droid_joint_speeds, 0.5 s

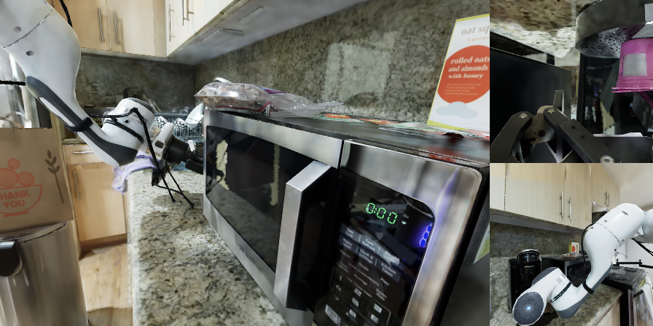R joints 24 39 -8 -92 -87 131 126, 791 87 91, 68 -62 -40, 67 74 -1, 70. Camera 319 -456 321, 71 65 -27, 69 -73 6

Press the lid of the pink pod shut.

[0.01, 0.00, -0.01, 0.00, 0.00, 0.01, 0.00, 0.19]
